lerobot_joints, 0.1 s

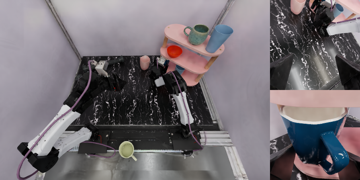R joints 23 145 82 76 60 -11, 573 -231 95, 78 -61 12, -62 -79 -2, 75. L joints -34 50 55 -22 3 -24, 246 115 311, 76 -57 -29, -44 -80 41, 87. Camera -136 21 855, 51 0 -86, -2 -100 -2
{"right_j1.pos": 22.5, "right_j2.pos": 144.6, "right_j3.pos": 81.6, "right_j4.pos": 76.5, "right_j5.pos": 60.1, "right_j6.pos": -10.9, "right_grip.pos": 86, "left_j1.pos": -33.8, "left_j2.pos": 50.0, "left_j3.pos": 55.0, "left_j4.pos": -22.4, "left_j5.pos": 2.6, "left_j6.pos": -24.4, "left_grip.pos": 100}

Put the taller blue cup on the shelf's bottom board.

{"right_j1.pos": 22.5, "right_j2.pos": 149.0, "right_j3.pos": 83.6, "right_j4.pos": 76.7, "right_j5.pos": 60.5, "right_j6.pos": -11.2, "right_grip.pos": 60, "left_j1.pos": -33.8, "left_j2.pos": 50.0, "left_j3.pos": 55.0, "left_j4.pos": -22.4, "left_j5.pos": 2.6, "left_j6.pos": -24.4, "left_grip.pos": 100}
